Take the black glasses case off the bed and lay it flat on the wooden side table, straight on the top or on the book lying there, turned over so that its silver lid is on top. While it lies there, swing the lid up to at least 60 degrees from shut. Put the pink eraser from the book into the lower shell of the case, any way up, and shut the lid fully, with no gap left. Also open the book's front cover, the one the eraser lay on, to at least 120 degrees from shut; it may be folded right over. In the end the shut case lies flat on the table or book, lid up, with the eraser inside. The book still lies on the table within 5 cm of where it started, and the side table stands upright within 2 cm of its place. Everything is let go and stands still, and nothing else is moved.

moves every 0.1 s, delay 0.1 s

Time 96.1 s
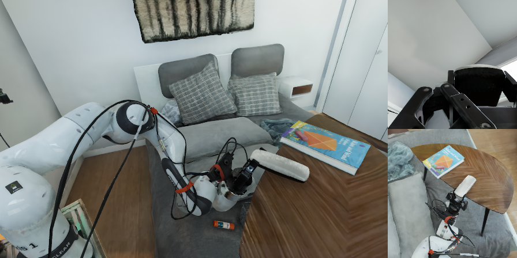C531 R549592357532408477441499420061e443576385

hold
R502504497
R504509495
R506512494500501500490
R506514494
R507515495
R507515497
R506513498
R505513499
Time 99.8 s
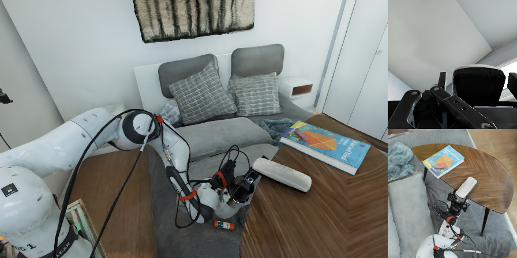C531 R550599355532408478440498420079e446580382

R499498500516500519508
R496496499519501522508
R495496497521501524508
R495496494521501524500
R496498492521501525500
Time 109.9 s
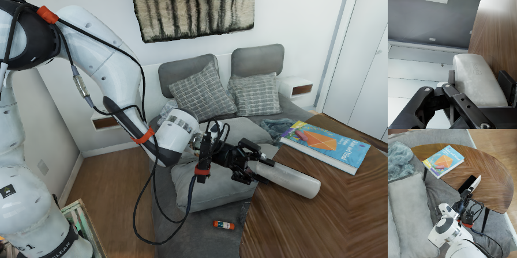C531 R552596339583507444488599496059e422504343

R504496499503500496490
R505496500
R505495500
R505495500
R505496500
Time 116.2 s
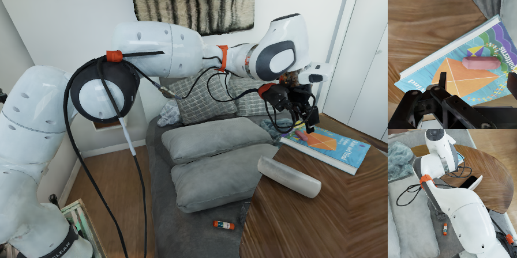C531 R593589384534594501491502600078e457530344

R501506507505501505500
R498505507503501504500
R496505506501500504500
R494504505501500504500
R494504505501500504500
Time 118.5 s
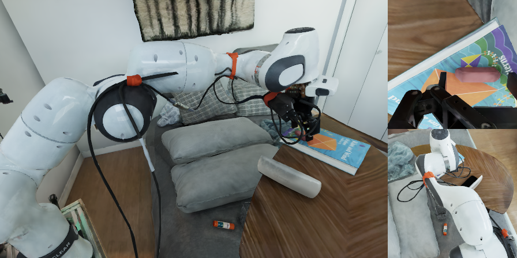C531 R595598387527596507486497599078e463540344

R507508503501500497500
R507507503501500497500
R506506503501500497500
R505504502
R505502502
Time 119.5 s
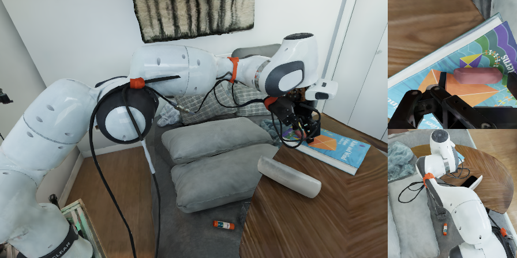C531 R597601388530595508486496599078e463541344

hold
R498498500
R498498499
R498498499
R498498499
R498498500
hold
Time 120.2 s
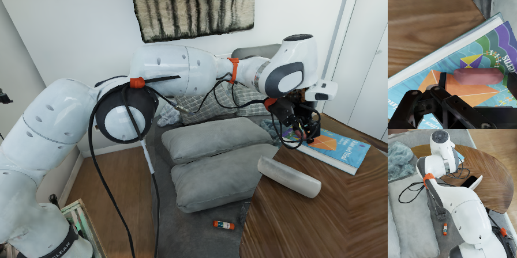C531 R597601388530595508486496599078e463541344

hold
hold
hold
R500501500500500500460
R500501500500500500460
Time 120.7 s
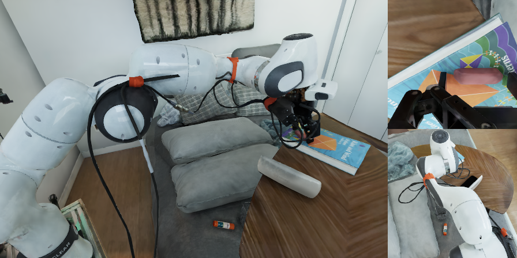C531 R597601388530595508486496599077e463540344

R500500500500500500460
R500502501500500500460
R500503501500500501460
R500503501500500500460
R500503501500500500460
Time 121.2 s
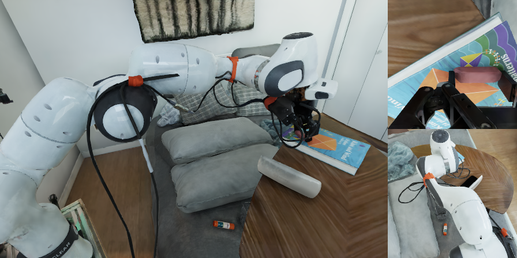C531 R597600388530595508486496599059e463540344

R500503500
R500503501
R500503501
R500503500
R500503500
R500503500
R500503500
R500503501
R500503500
R500503500
R500503501
R500503501
R500503501
R500503500
R500503500
R500503501
R500503500
R495492492499498501490
R490481483499496502490
R482479471497491505490
R475476460497486508490
R477478465497488507490
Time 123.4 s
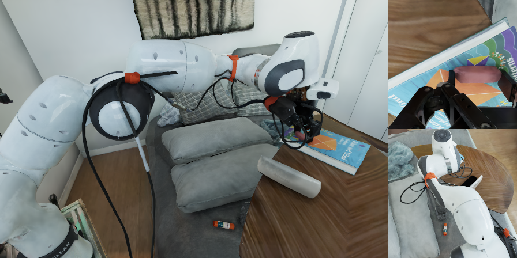C531 R595599384528596508481498598059e462537342

R474480463497485508490
R471483463497483509490
R473486468497484509490
R473486465497483509490
R472485462496482510490
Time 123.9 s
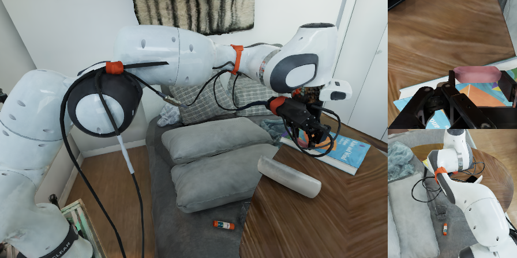C531 R587597371517598508463499593059e460531336

R475485467497484509490
R474485465497483509490
R472486462496482509490
R476487467497484508490
R473487465496483508490
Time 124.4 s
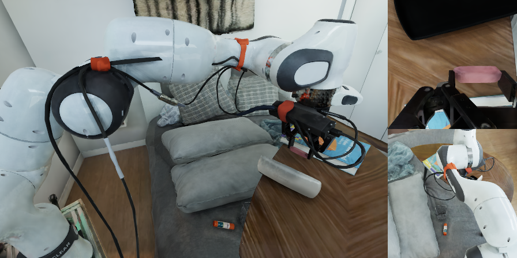C531 R579596360504600506443497582059e459528331

R470488463495482509490
R473489467495485507490
R476495469495487506490
R478500472495488505490
R482499478495491504490
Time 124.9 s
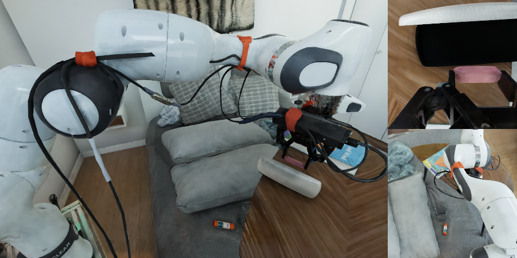C531 R571598350494600504429493570059e457525328

R487501483496495502490
R492501487497497501490
R496501488497499499490
R499501489497499498490
R502497489497499498490
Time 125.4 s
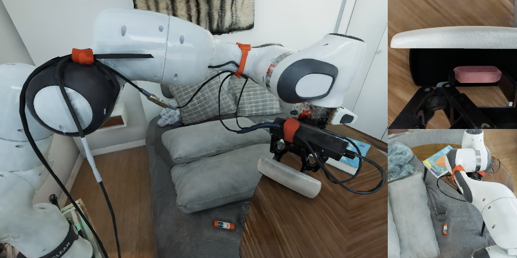C531 R566603348489599502425491566059e456524328

R502496489497499497490
R504495490498500497490
R504497490498500497490
R504497491498500497490
R505495491498500497490
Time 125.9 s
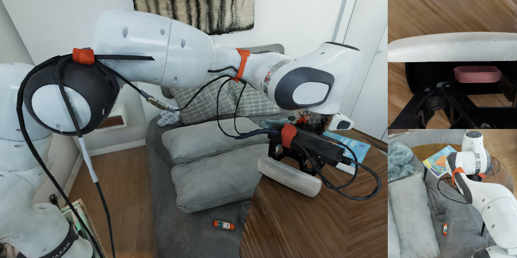C531 R565607347489599502425491566059e456523328

R505493492498500497490
R505493492498500497490
R505493492498500498490
R505493492498500498490
R505493492498500498490
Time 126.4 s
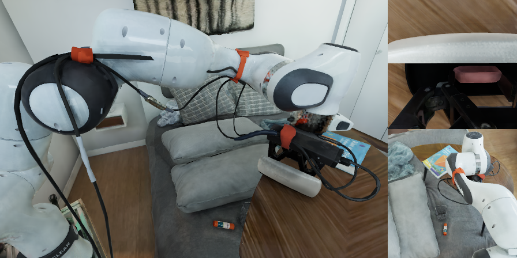C531 R565607347490599502425491566059e455523327

R505493492498500498490
R504494494
R502494497
R501495499
R501497501
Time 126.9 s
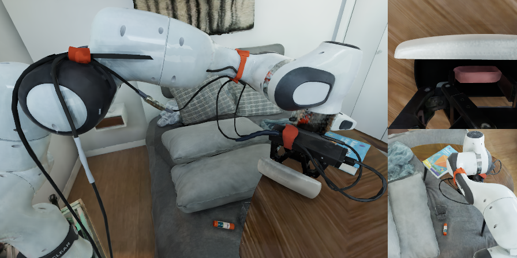C531 R566606345491600500425493566059e455523327

hold
hold
hold
hold
R500501500499500500514
R500501500499500500513
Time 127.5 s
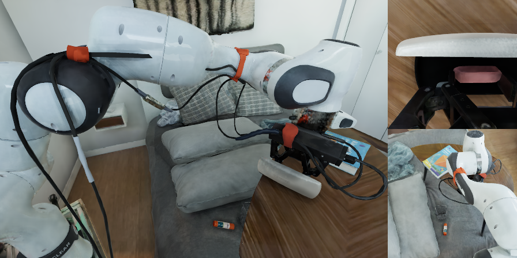C531 R567605345492600500425494566059e455522327

R500501500500500500513
R500501501500500500507
hold
hold
hold
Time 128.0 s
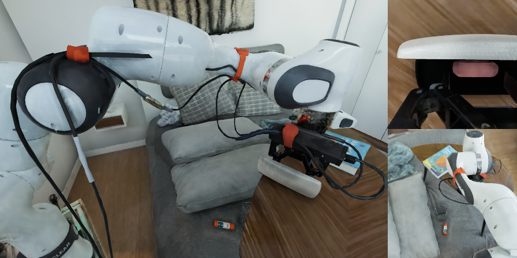C531 R567605345492600500425494565072e455522327

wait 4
R502481501
R504461501
R500445494502503498460
R495436487505506495460
R483444477507508494460
R472453469509509494460
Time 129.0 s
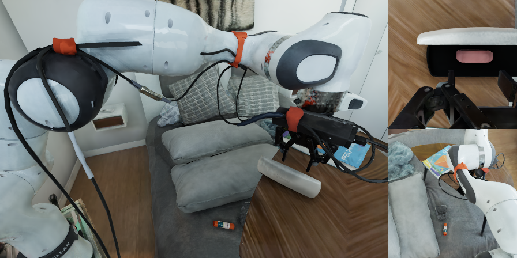C531 R569592344497600501426497567054e452520326

R462473464509508495460
R457488462508506495461
R460498470506504496470
R464510477505502497481
R468517483505501497490
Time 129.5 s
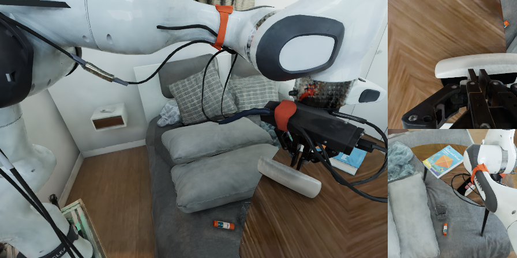C531 R560582331504600508433497574006e439508320

R477527492504499498500
R484533498504499498500
R497523508503498498500
R506510515503498499500
R515498523503498499500
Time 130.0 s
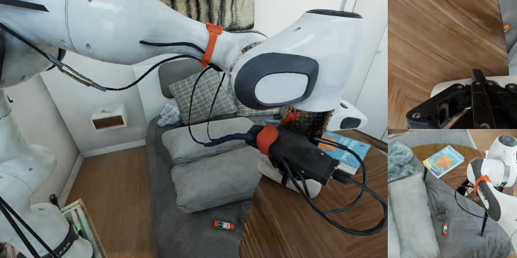C531 R555592329505599509434496575000e434505320

R522494527503499499500
R527498528503499499500
R526503526
R522506521
R518508517
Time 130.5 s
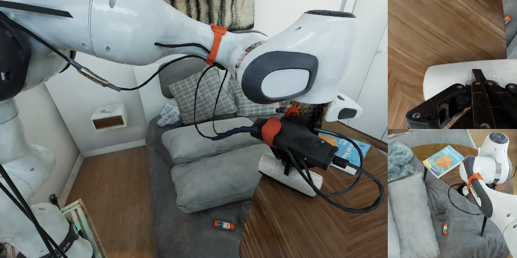C531 R560592337507599510433497574000e438507322

R515508513
R513507511
R512506510
R510504508
R509504508
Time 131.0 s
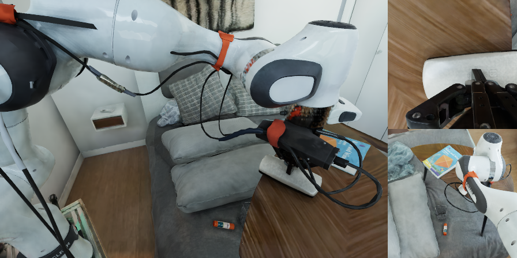C531 R564596341506599510432496574000e442510323

R508504507
R508505508
R508504507
R508503506
R508501505
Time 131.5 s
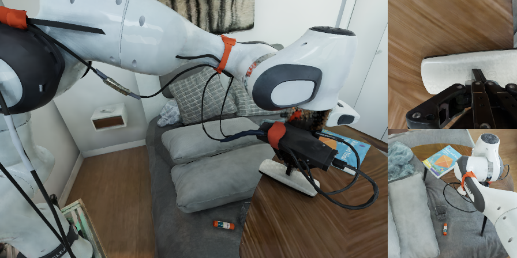C531 R564598342505599510432496574000e444511323

R508499504
R507498503
R507498503
R506498503
R506499503
